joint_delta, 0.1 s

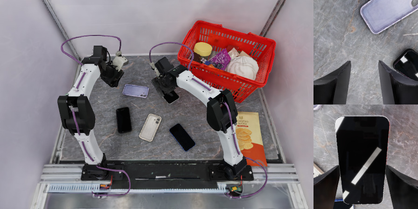R joints 37 126 111 -49 6 2, 408 -10 106, 41 20 -89, 55 -83 7, 72. L joints -2 111 98 -52 13 41, 447 273 143, 40 -25 -88, -69 -72 -11, 42. Camera -155 11 968, 49 3 -87, 1 -100 -3

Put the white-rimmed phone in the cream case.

R522504505395428242488 L468615608453585727488
